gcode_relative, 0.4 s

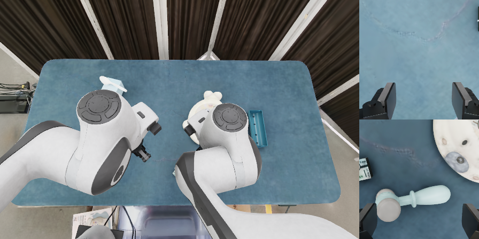R 375 -102 164, 0 0 -100, 71 -71 0, 74. L 336 127 234, 0 0 -100, -61 -80 0, 49. Camera 219 -11 852, 35 2 -93, 12 -99 2

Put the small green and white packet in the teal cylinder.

T1 G91 G1 X-36.2 Y44.4 Z1.5 A0.0 B0.2 C7.0 S74.4
T2 G91 G1 X-5.3 Y46.1 Z18.1 A0.0 B0.0 C0.0 S49.7
